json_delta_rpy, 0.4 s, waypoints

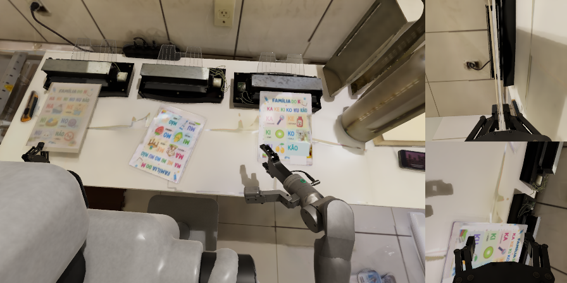R 304 -361 124, 71 37 -60, 53 28 80, 72. L 299 449 73, 100 2 -1, -1 -3 -100, 8. Camera 94 -201 762, 36 3 -93, 8 -100 0

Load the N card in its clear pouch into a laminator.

{"right": {"position": {"x": 0.2, "y": 0.2, "z": 0.2}, "rotation": {"roll": 0.0, "pitch": 0.0, "yaw": 0.1}}, "left": {"position": {"x": 28.8, "y": 11.3, "z": -2.0}, "rotation": {"roll": 1.2, "pitch": 0.1, "yaw": -0.5}, "grip": 0.00}}
